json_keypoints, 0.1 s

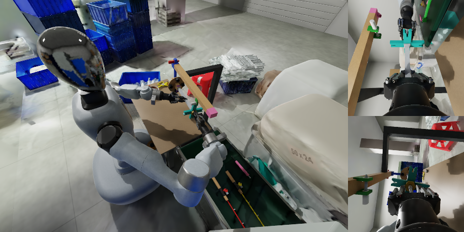R 493 -119 617, 16 99 1, 9 0 -100, 38. L 511 19 617, 78 -62 -9, -10 2 -100, 18. Camera 75 -585 1304, 32 57 -76, 87 -49 0
{"right": {"points": [473.5, -237.3, 615.6, 490.0, -118.7, 645.7, 495.0, -119.0, 587.9]}, "left": {"points": [418.0, 93.9, 627.9, 509.5, 19.5, 598.6, 513.2, 18.9, 636.4]}}

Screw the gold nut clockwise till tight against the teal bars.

{"right": {"points": [473.3, -237.4, 615.7, 490.0, -118.9, 652.3, 496.1, -119.2, 581.4]}, "left": {"points": [418.1, 94.0, 627.9, 510.5, 19.5, 607.5, 512.5, 19.2, 627.4]}}
